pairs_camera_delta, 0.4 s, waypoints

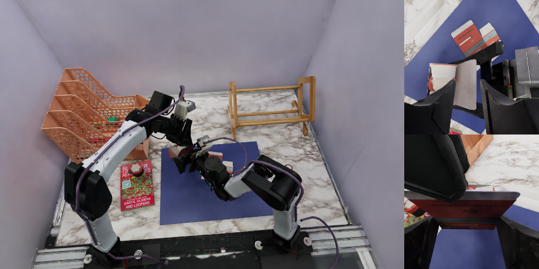R -73 82 949, -65 -58 49, 74 -33 59, 81. L -57 23 887, 66 17 73, 66 34 -67, 37. Camera 934, -2 -56 -83

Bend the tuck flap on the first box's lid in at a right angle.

R: position x=+1 y=+1 z=+0 rotation rx=-0.3 ry=+0.7 rz=-0.4 grip=-12 | L: position x=-2 y=+11 z=+2 rotation rx=+0.0 ry=+1.4 rz=-1.3 grip=+1
